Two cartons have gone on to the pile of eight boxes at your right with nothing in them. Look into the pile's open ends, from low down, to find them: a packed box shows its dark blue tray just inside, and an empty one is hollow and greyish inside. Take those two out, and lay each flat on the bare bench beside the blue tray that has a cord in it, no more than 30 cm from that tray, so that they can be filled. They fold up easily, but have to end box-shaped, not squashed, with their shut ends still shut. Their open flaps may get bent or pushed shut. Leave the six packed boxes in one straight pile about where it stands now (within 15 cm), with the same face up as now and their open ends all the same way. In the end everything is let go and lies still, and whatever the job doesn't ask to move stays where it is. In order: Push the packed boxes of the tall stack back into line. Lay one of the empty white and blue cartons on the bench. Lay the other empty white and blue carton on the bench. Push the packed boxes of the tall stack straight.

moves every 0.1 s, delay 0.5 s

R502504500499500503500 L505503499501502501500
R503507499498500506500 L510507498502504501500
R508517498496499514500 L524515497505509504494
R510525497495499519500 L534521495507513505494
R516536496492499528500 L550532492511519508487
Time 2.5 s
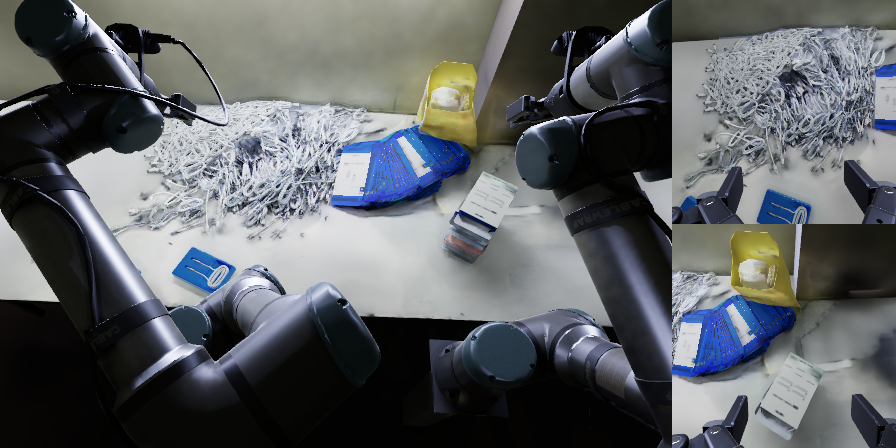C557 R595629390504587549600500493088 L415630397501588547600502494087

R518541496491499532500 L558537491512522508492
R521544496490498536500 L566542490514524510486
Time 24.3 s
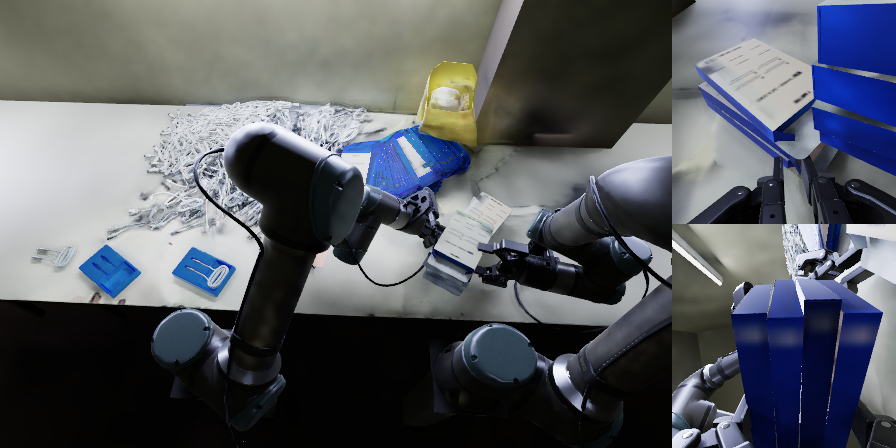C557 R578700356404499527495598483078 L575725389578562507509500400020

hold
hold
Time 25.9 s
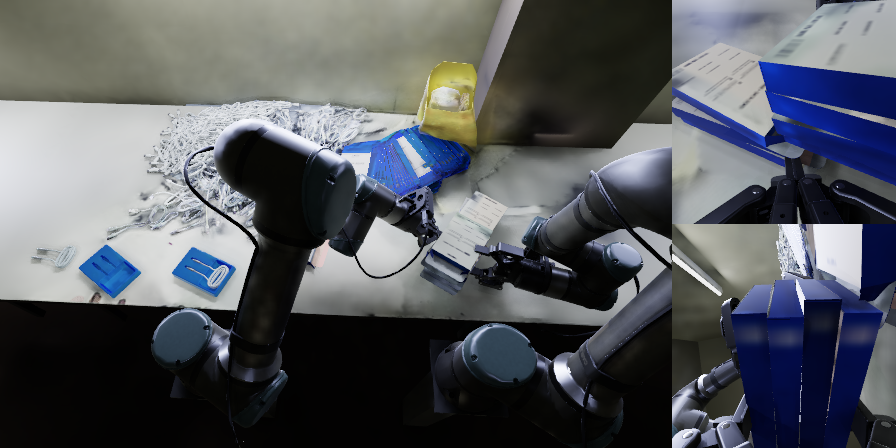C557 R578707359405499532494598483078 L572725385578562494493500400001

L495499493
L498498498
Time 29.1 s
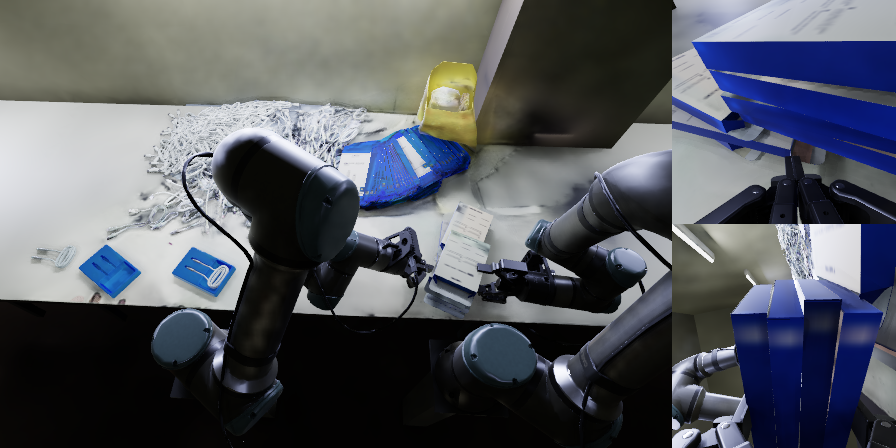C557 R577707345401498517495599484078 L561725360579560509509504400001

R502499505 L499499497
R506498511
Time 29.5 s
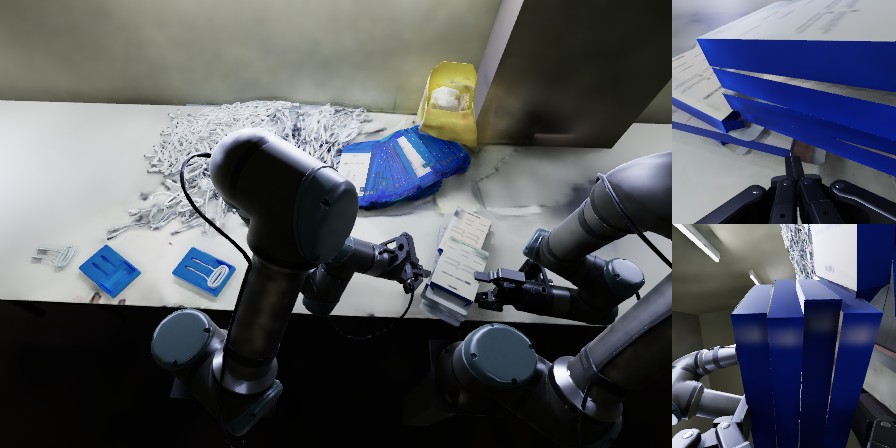C557 R575707341402496519493599486078 L559725356579560509508504400001

R507498514
R506496512
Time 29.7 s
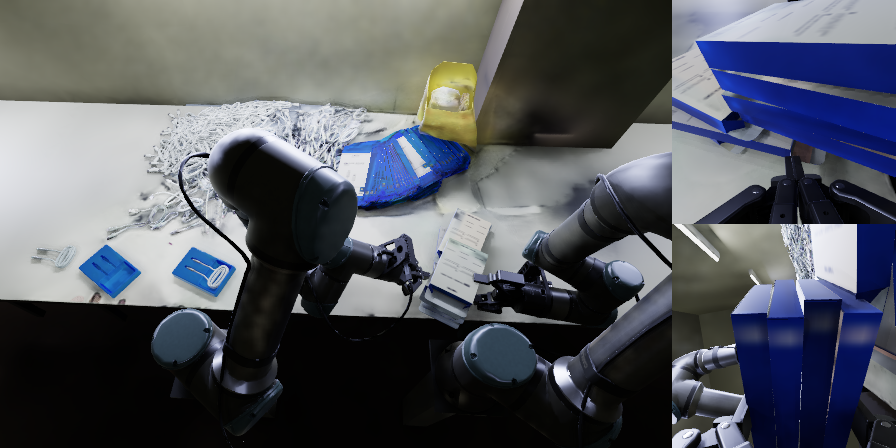C557 R574707341402496519493599486078 L558724355579560508507504400001

R505494511
R504494509
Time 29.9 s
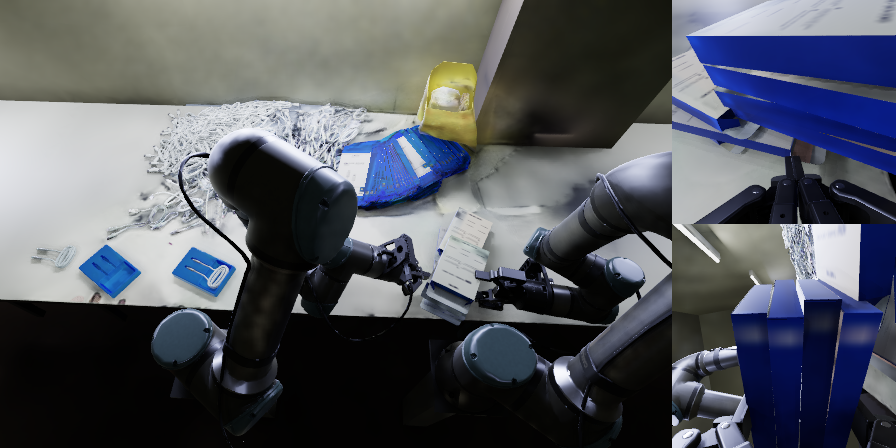C557 R575707343402496519493599486078 L558724355579560508507504400001

R504494509
R503496506
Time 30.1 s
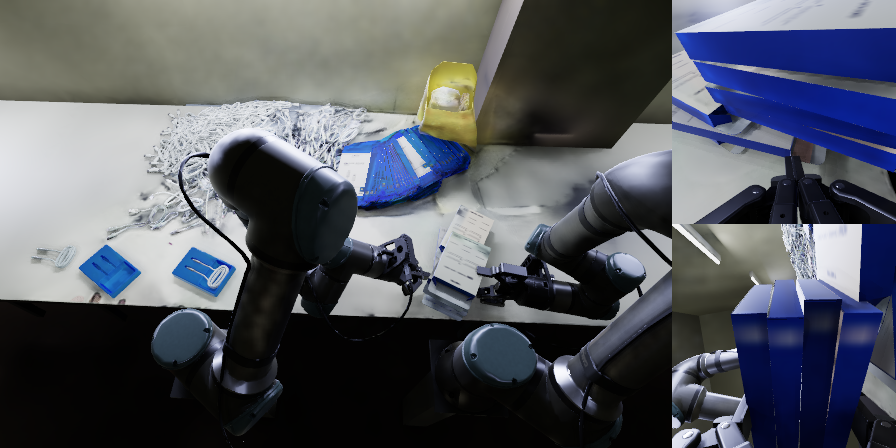C557 R577707345402496519493599486078 L558724355579560508507504400001

R501498503
hold
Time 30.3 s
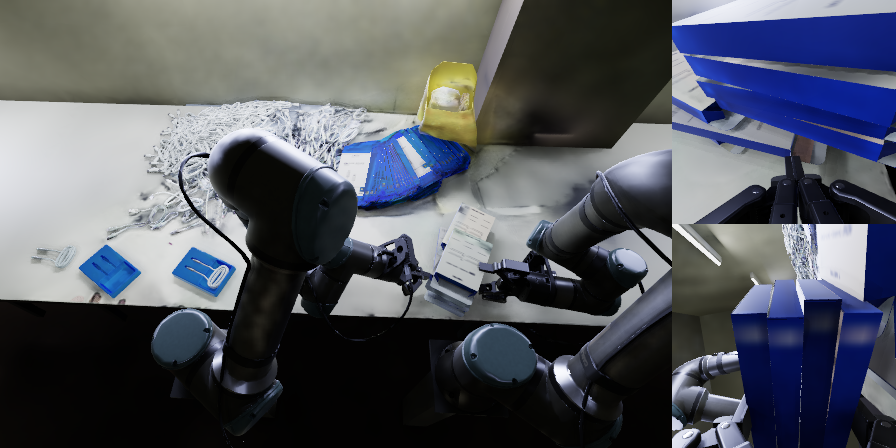C557 R578706347402496519493599486078 L558724355579560508507504400001

hold
hold
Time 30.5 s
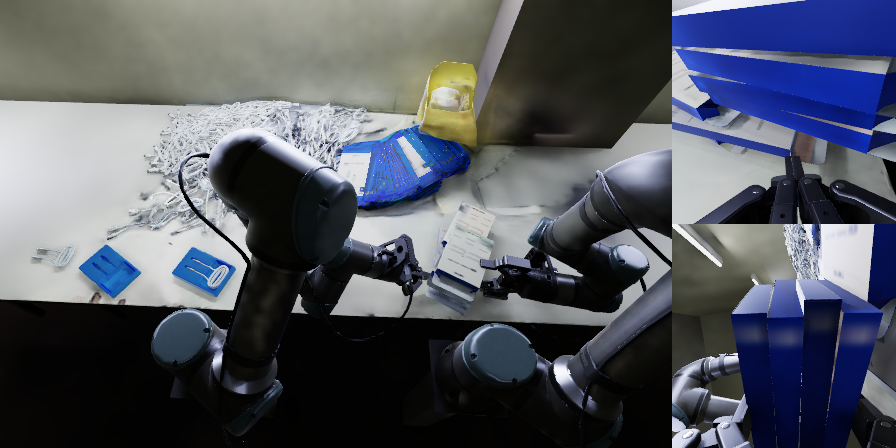C557 R579705349402495519493599486078 L558724355579560508507504400001

hold
R498500497501502500490
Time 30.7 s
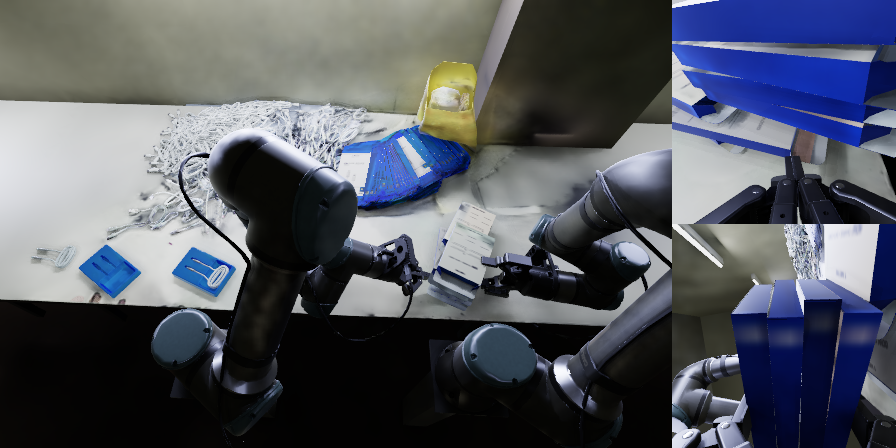C557 R579704350402495519493599486078 L558724355579560508507504400001

R496500493501504500490
R494500491500505500490
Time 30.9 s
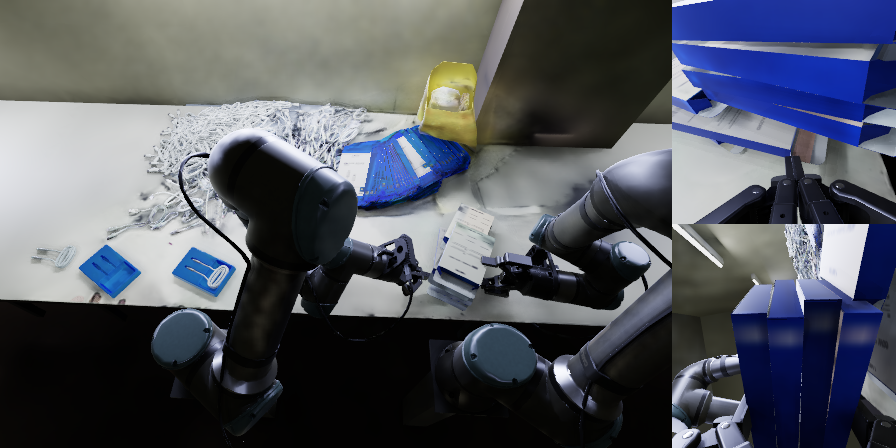C557 R579704350402496519493599486078 L558724355579560508507504400001

R495500492500504500490
R497500496 L497500495
R499500498 L494500490
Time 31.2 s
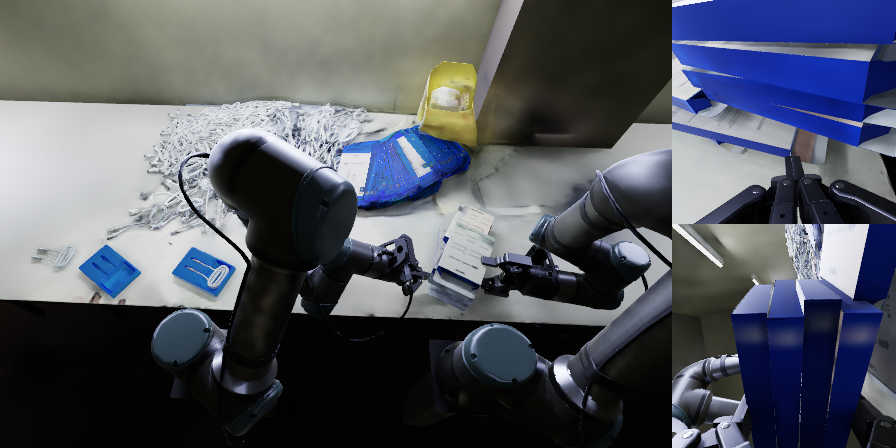C557 R579704350402496519493599486078 L558724355579560508507504400001

R500502500 L490500484
R500504500 L489499481
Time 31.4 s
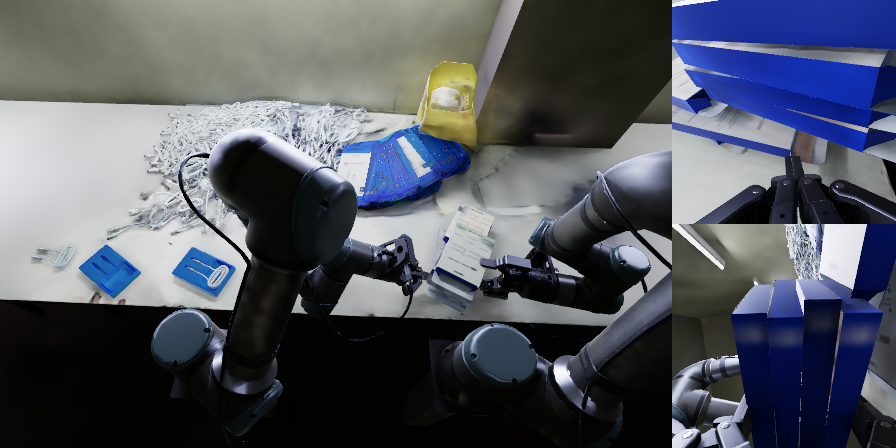C557 R578704348402495522492599487078 L558724355579560508507504400001

R500506500 L487499478500496500499
R500506500 L488499477500492500499
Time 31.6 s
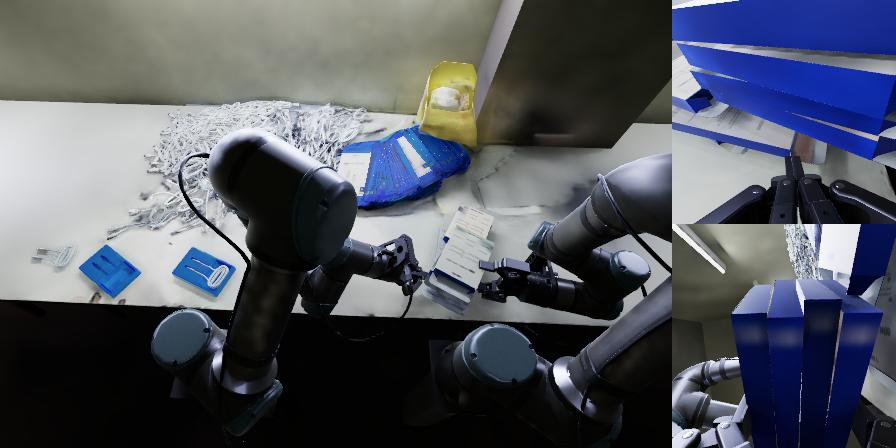C557 R577704347403495524492599487078 L558724355579560508507504400001

R500506500 L487501477500488500499
R500505500 L487502477500487500499
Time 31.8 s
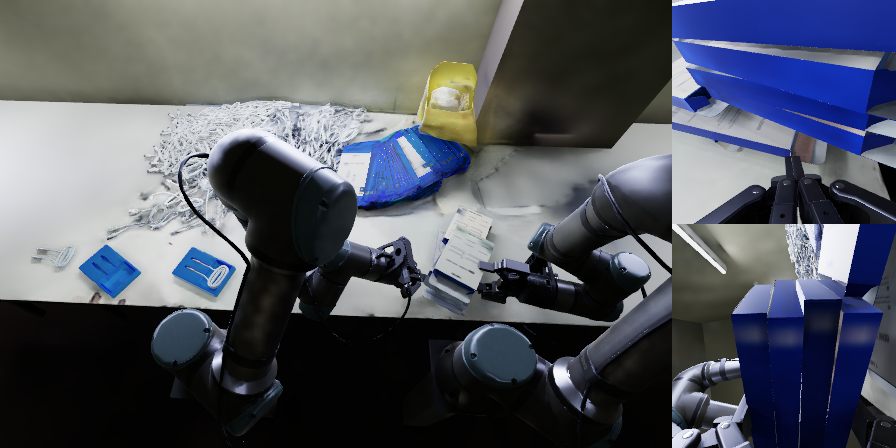C557 R577704347403495524492599487078 L557724353579560508507504400001

R500504500 L487502476499486499499
R500503500 L487501476499485499499
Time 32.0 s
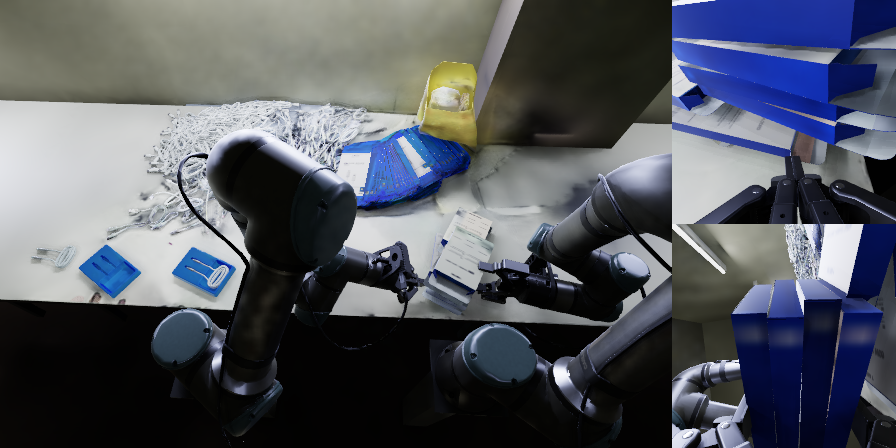C557 R577705347403495524492599487078 L554724350579560508508504400001

R500499499 L484500474499489500499
R500496499 L480500473500494500499
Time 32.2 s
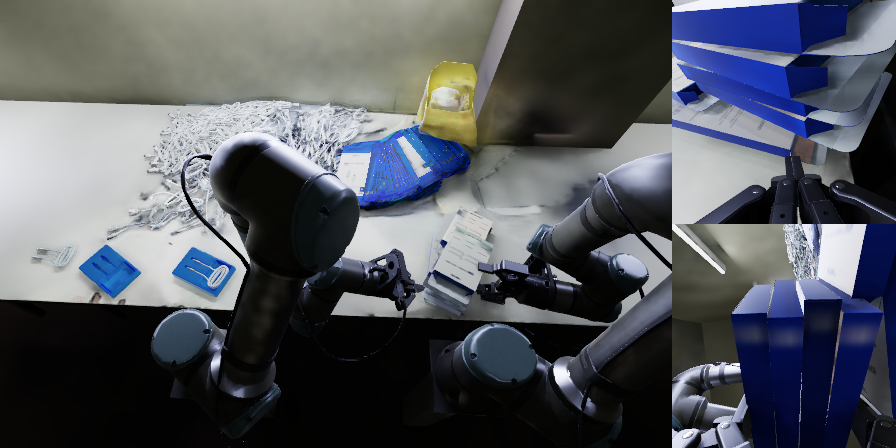C557 R577706347403496524492599487078 L552724345579560513513504401001

R500491499 L480498481500495500499
R500489500 L482497490500493500499
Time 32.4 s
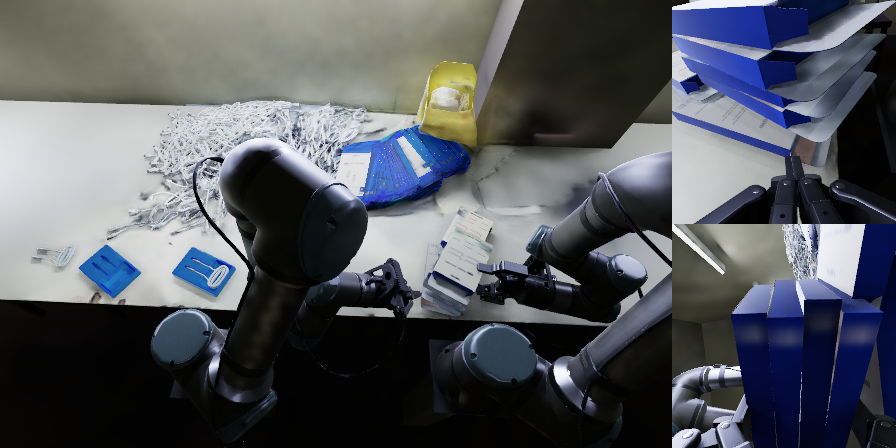C557 R577707347403495524492599487078 L549724341578560520522504403001

R499485499501500499490 L490497498500494500499
R499484499502500497490 L496499500
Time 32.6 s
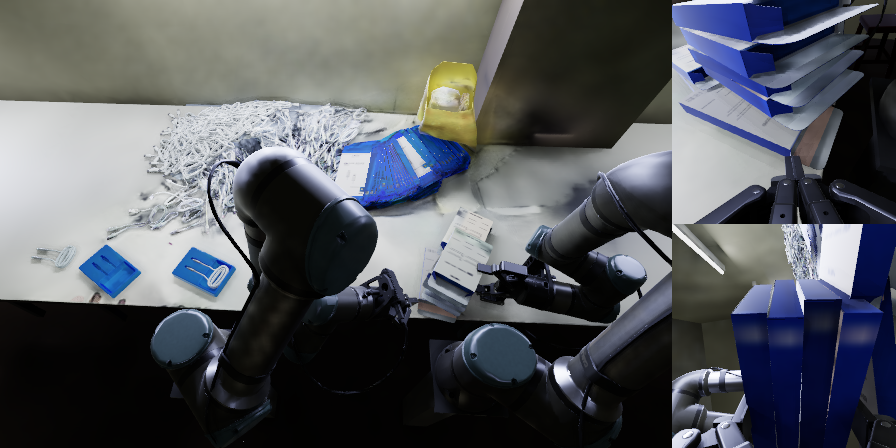C557 R577707347403495524492599487078 L547724337576559527531503405001

R499489499502500497490
R499496500
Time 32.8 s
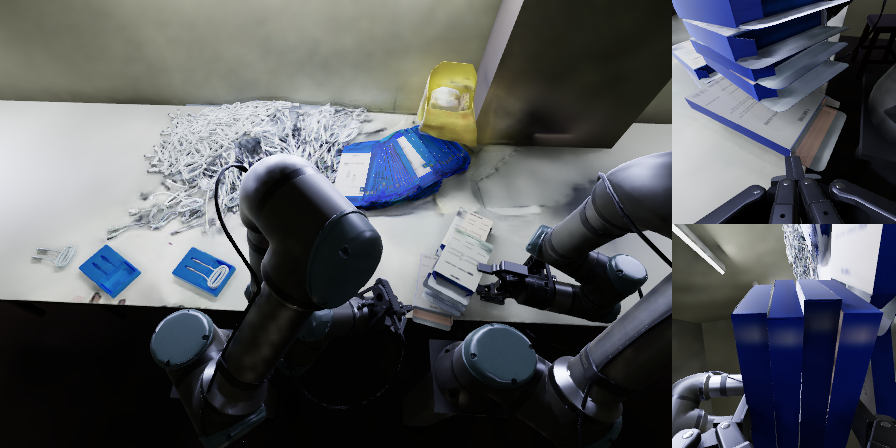C557 R577706347403495524492599487078 L543723332575559529534504406001

hold
hold
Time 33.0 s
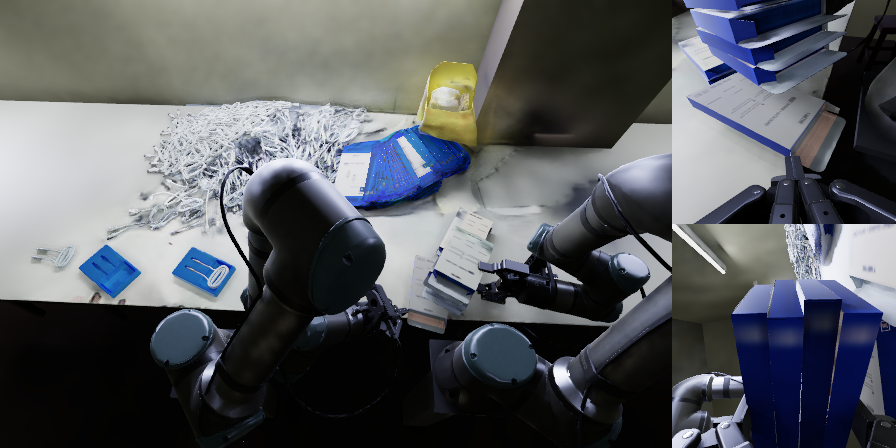C557 R577704347403495524492599487078 L540723331574559533538504408001

hold
hold
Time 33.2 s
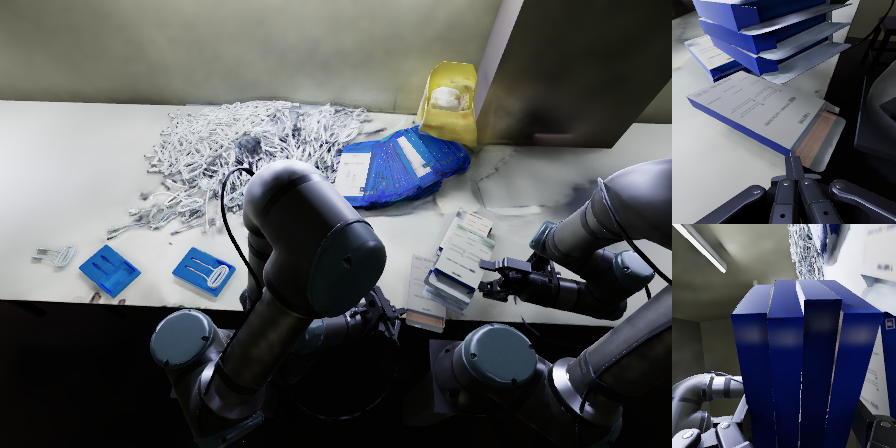C557 R577701346403497524494599489078 L539722331573559534539504408001

hold
R503501504 L495498500
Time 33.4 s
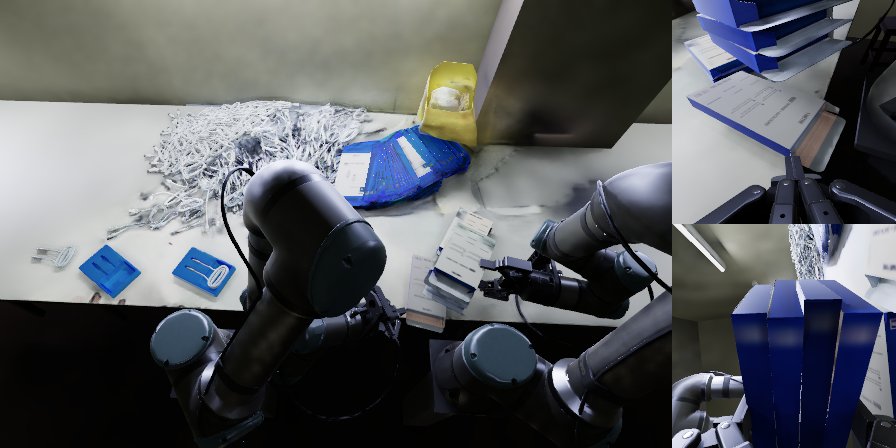C557 R577701347403498524495599489078 L539723331573559534539504408001

R506501509501500499490 L490495501
R515503523502500498490 L478489503500497500499
R521504533503500497490 L470484504500494500499
R527506543504500497490 L466483501500483500499
R528507544505501496490 L468485498499473499499
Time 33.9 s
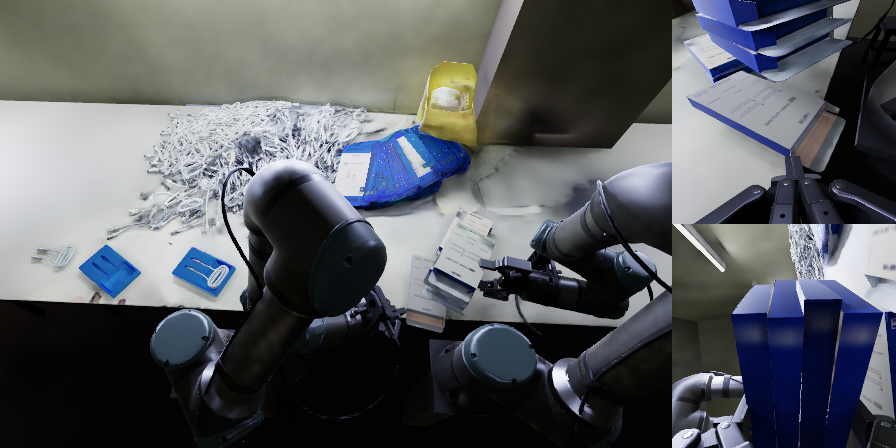C557 R577701347403498524495599489078 L539723331573559534539504408001

R527508543505501496490 L467488494499467499499
R526508541504501496490 L464489495499467499499
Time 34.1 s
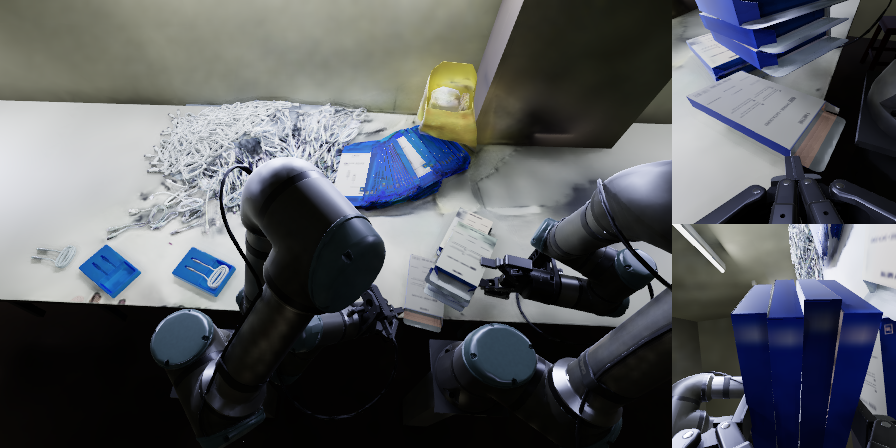C557 R578701349403498524496599490078 L537722332573559534540503408001

R521512534503500498490 L460491496500467499499
R516516528 L457492497500467499499
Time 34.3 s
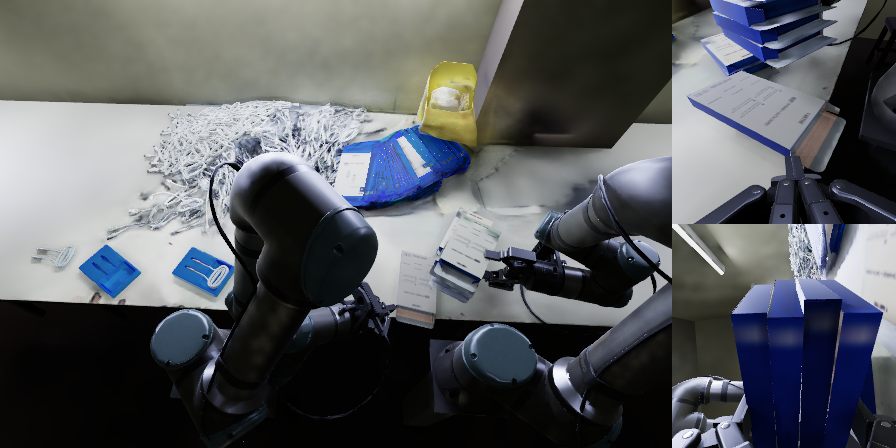C557 R583702355403500524498600492078 L531719333571560538545503411001

R509517518 L452496499500467499499
R506516513 L450497501499467499499
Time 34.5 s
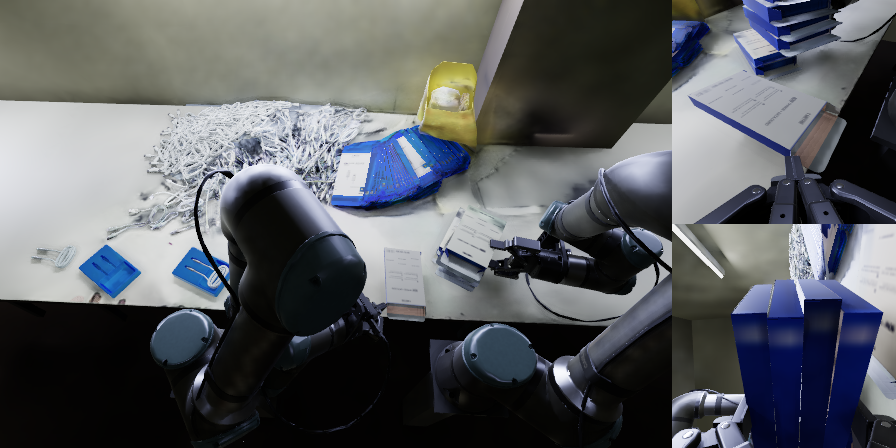C557 R588703363403501525500600495078 L525717332563560550560503420001

R503513506 L447500504499467499499
R502512503 L447501505500467498499
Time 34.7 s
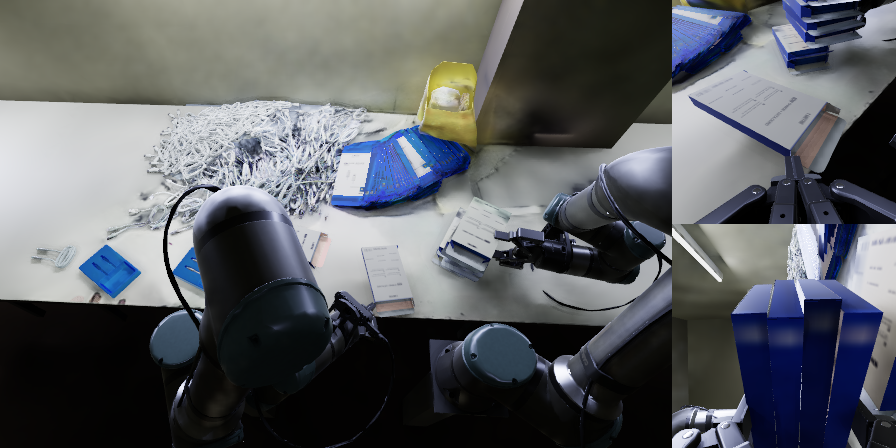C557 R593705370403503525502600497078 L518715332551560561576502435001

R500507501500500500514 L447504505500468499499
R500504501500500500510 L448505505500468499499
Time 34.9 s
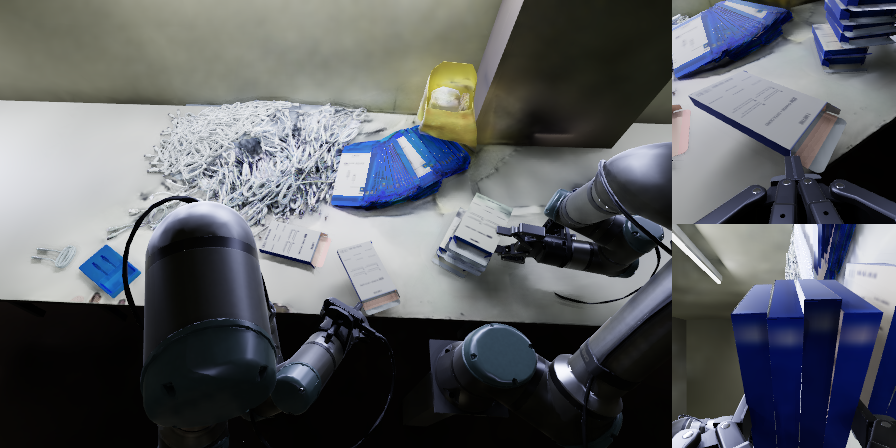C557 R595708374403503525503600498078 L510714331537560571588502452001

R500501501499500499510 L453505504499472499499
R501501500499500498506 L458505503500474499499
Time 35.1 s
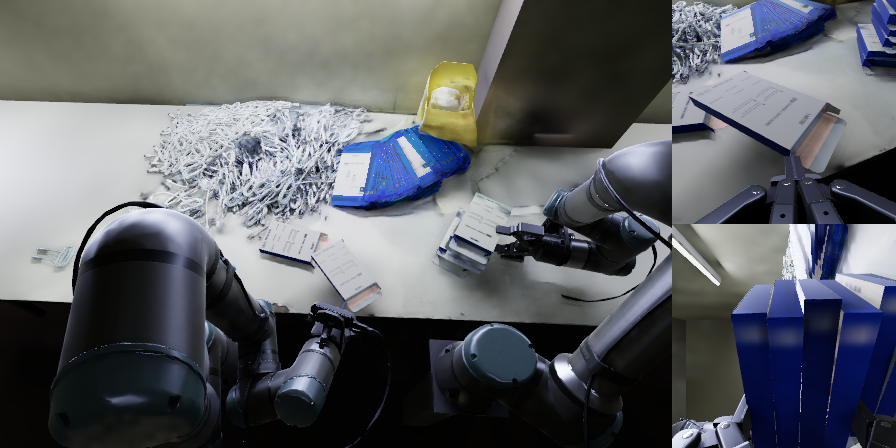C557 R596711376403503525503600498078 L500714332521561577596502472001

R500501500 L472504502500482499499
R500501500499500498500 L481502501500488499499
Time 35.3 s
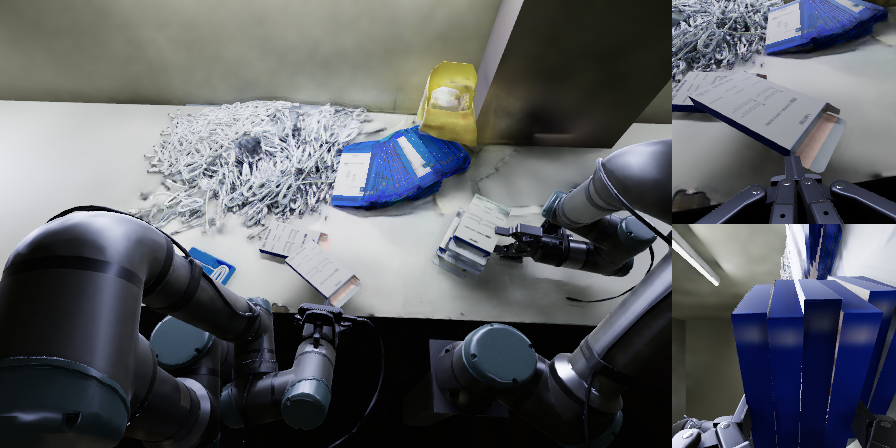C557 R597713376403503525503600498078 L490715333505561579600501492001

R504501497 L492501500500495499499
R508501494 L496500500
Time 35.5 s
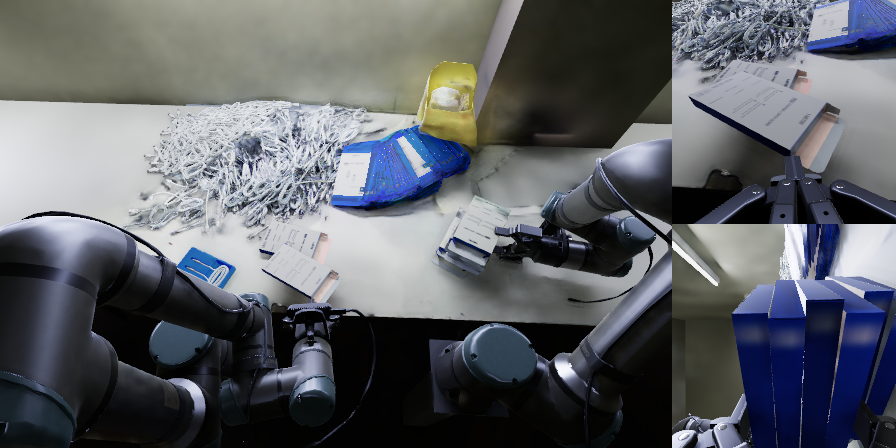C557 R597713377403503525503600498084 L481716334489561579599501512001

R515501490
R519501488
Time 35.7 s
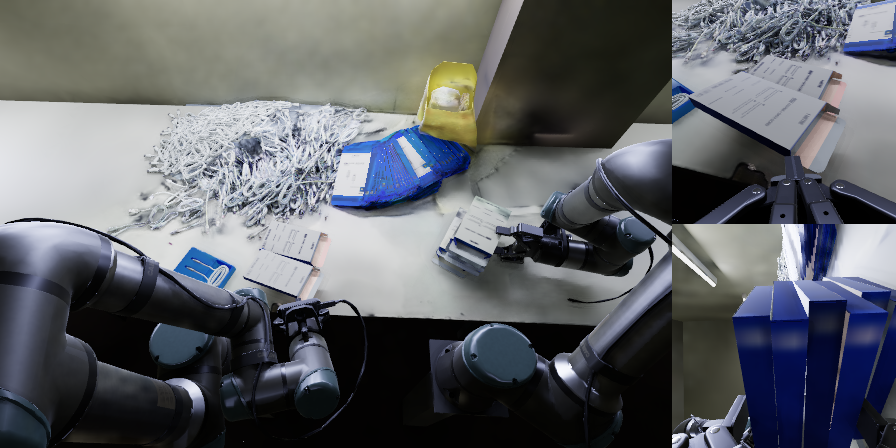C557 R597714377403504525504600497087 L474717335478561576596501527001

R518500488
R515500490
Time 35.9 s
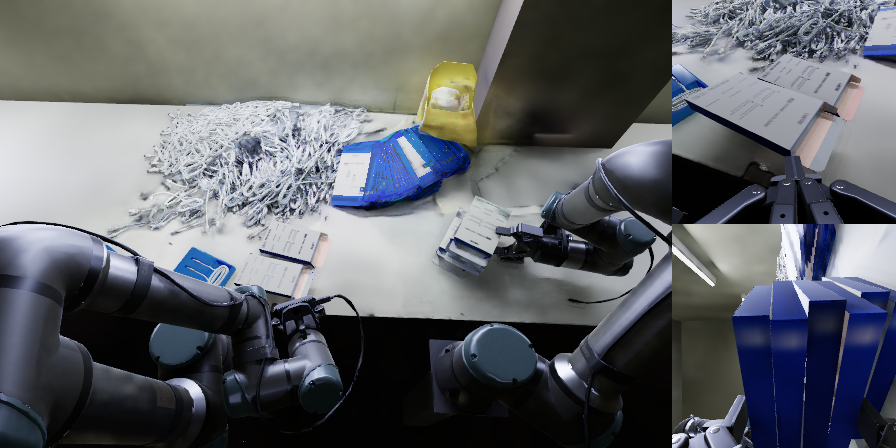C557 R597714377403505525505600497087 L471717336473561574594500533001

R508501495
R504501499
